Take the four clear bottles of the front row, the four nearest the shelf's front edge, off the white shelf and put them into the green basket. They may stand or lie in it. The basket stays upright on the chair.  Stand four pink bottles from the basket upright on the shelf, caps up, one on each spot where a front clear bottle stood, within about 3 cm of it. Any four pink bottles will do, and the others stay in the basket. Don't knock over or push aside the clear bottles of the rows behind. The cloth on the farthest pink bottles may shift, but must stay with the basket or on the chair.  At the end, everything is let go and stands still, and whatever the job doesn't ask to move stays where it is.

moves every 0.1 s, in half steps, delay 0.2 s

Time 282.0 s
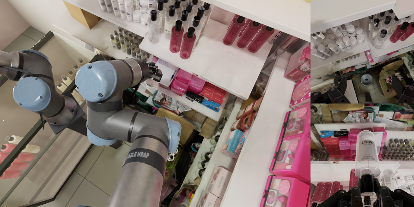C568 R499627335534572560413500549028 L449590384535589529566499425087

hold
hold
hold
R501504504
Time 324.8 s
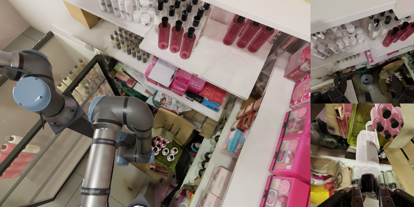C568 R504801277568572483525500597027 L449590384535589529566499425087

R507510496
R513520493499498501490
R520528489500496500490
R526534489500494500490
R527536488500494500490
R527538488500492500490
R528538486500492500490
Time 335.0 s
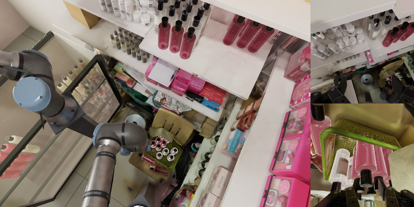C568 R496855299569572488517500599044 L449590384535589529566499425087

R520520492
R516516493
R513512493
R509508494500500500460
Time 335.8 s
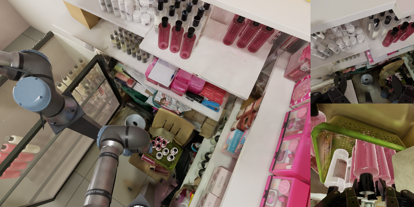C568 R499858298568572488517500599033 L449590384535589529566499425087

R501502496500500500472
R501490496500500500472
R501478496500500500472
R500466497
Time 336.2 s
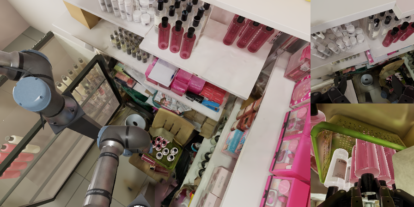C568 R500858298569572489517500599028 L449590384535589529566499425087

R500456503
R499450504
R500448503
R500448503
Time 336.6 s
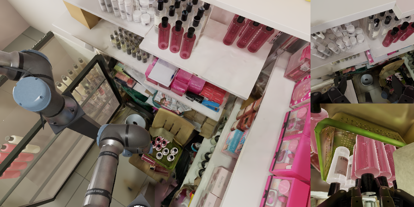C568 R500855297569572489517500599028 L449590384535589529566499425087

R500446503
R500458503
R500458503
R500456503
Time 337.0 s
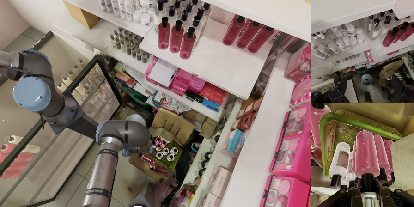C568 R500849297569572489517500599028 L449590384535589529566499425087

R499454504
R499450504
R499448504
R500452503
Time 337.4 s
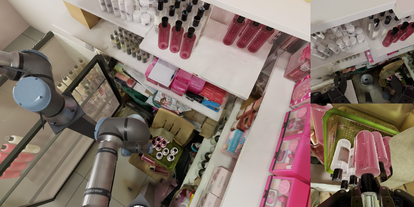C568 R500844297569572489517500599028 L449590384535589529566499425087

R500452503
R500452503
R500450503
R500448503
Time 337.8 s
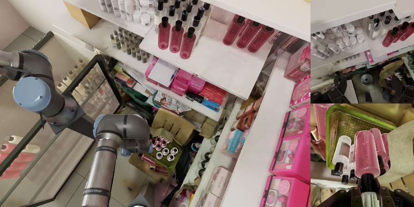C568 R500838297569572489517500599028 L449590384535589529566499425087

R500448503
R500446503
R500446503
R500446503
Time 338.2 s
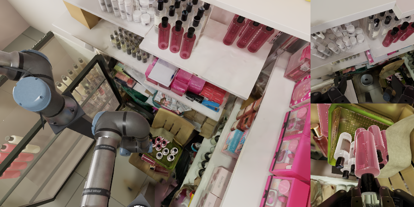C568 R500832297569572489517500599028 L449590384535589529566499425087

R500458503
R500458503
R500456503
R500454503
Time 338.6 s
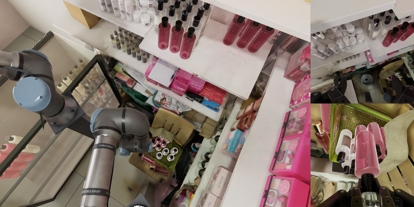C568 R500827297569572489517500599028 L449590384535589529566499425087

R500450503
R500448503
R500448503
R500446503
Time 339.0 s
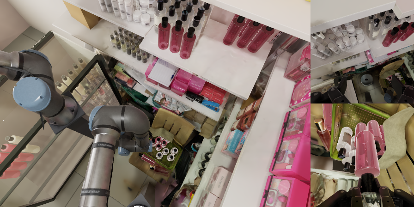C568 R500822297569572489517500599028 L449590384535589529566499425087

R500452503
R500464503
R500476503
R500484503
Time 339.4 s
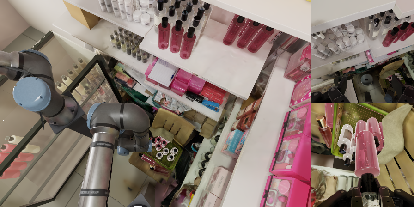C568 R500816297569572489517500599028 L449590384535589529566499425087

R500490503
R500494503
hold
hold
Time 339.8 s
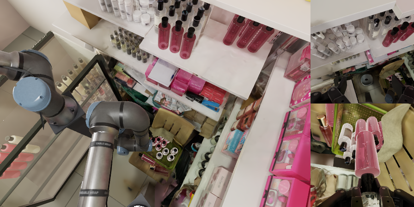C568 R500814297569572489517500599028 L449590384535589529566499425087

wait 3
R498496507
R495480530499496501490
R491454562497490506490
R486418606497484508490
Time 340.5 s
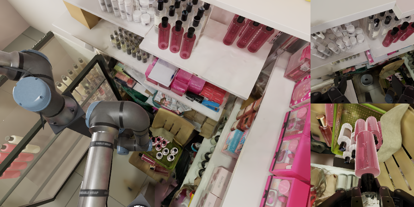C568 R500814298569572489517500599028 L449590384535589529566499425087

R479378645497476514490
R473334679498468516490
R478360647498474513490
R475326664498468513490
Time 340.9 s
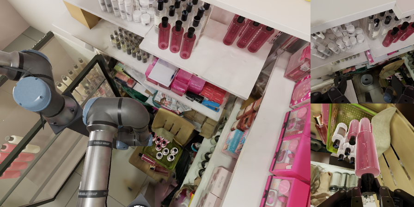C568 R498803312566575493509501600028 L449590384535589529566499425087

R471290676498462513490
R474324642498468510490
R469280658498460513490
R476334613500470508490
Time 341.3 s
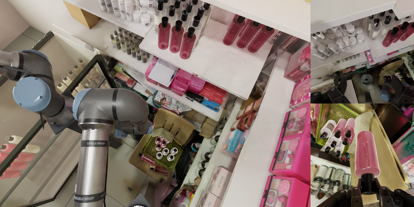C568 R495782332563578501496502600028 L449590384535589529566499425087

R470284630500462511490
R464232638501452510490
R469274611501460507490
R464226613503452506490
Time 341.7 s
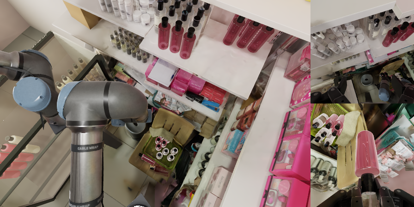C568 R492758348558581510481501598028 L449590384535589529566499425087

R472294577501464504490
R466246577503456503490
R474306553503466503490
R467254552504456501490
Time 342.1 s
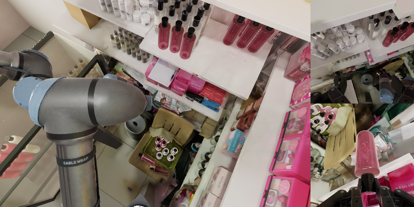C568 R489728361554582521464500593028 L449590384535589529566499425087

R461210543507448499490
R467260529506456497490
R463228516507450496490
R472302505504464496490
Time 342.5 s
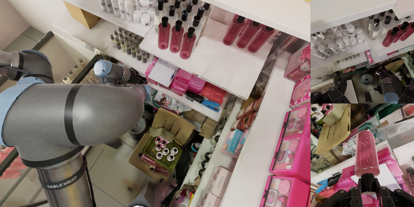C568 R485698368548581532447498585028 L449590384535589529566499425087

R468272492506458494490
R465250478507454490490
R471298478507462493490
R468284467507458490490
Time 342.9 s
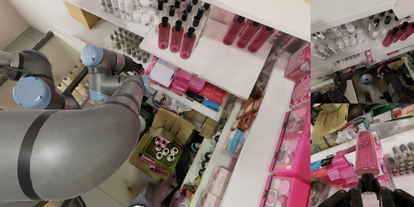C568 R481670368544580542434497575028 L449590384535589529566499425087

R468288456509458489490
R468290447510458487490
R470304443510462487490
R474336447509468489490
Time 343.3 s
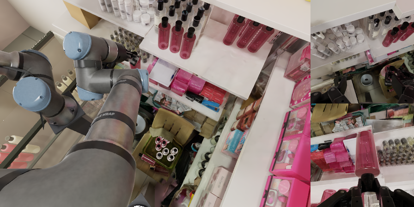C568 R478644365539576552422498562028 L449590384535589529566499425087

R481380457506476492490
R486424472503484494490
R490458481501490496490
R493480490500494497490
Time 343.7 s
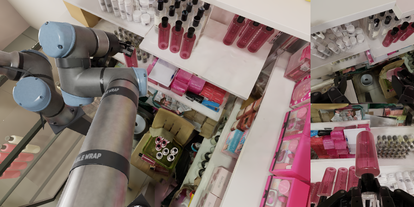C568 R475625359535572559414499552028 L449590384535589529566499425087

R494492494
R496496496
R497498497
hold
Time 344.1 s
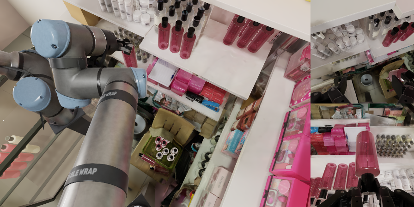C568 R475623358535572560413500550028 L449590384535589529566499425087

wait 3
R516498543500496500490
R562492635499484501490
R617490721501472501490
R612492701501476501490
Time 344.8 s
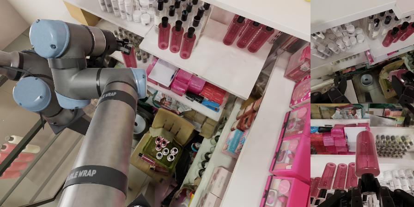C568 R475622360534572561412500548028 L449590384535589529566499425087

R619494691501476501490
R586496629501484499490
R560498581501490499490
R536502546500494500490
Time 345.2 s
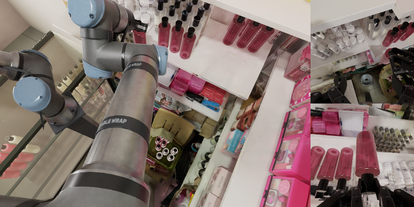C568 R488621384527572564408500539028 L449590384535589529566499425087

R519502523
R511502511
R508502506
R506502503
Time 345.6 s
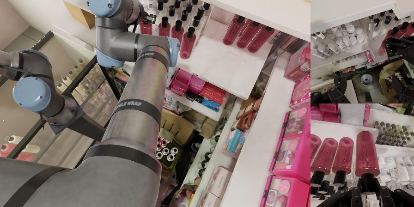C568 R492621389525572565407500536028 L449590384535589529566499425087

hold
hold
hold
hold
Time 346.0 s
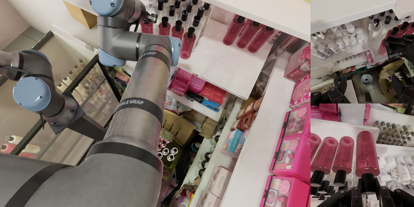C568 R493621390525572565407500536028 L449590384535589529566499425087

hold
R504502510
R510504519
R515506530
R519508537
R523508541
R523508541
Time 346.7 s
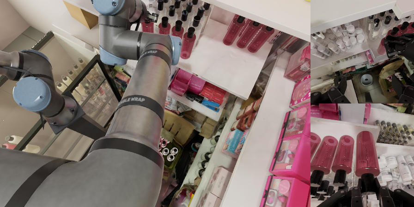C568 R494622392525572565407500536028 L449590384535589529566499425087

R525508543
R521508538
R517514531
R512522524
